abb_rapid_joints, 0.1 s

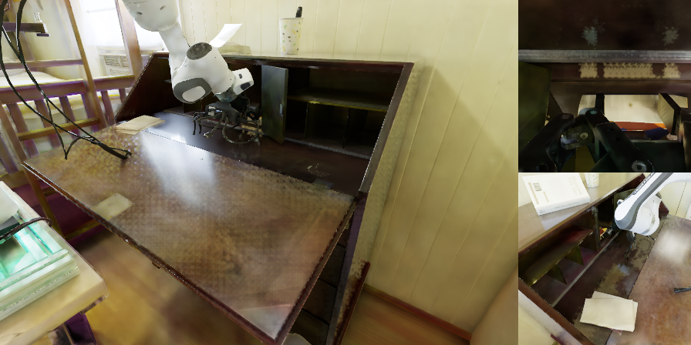R joints -32 49 28 -106 26 197 -48, 761 -132 18, 69 -1 -72, 1 100 0, 54. Camera -6 -693 294, 73 50 -47, 56 -83 0
MoveAbsJ [-31.8,48.7,28.5,-106.4,25.9,197.1,-47.7], vmax, fine, tool0;
g_MoveTo 53.8;

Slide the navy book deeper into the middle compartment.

MoveAbsJ [-32.6,46.1,28.7,-109.6,26.6,196.6,-47.5], vmax, fine, tool0;
g_MoveTo 54.0;
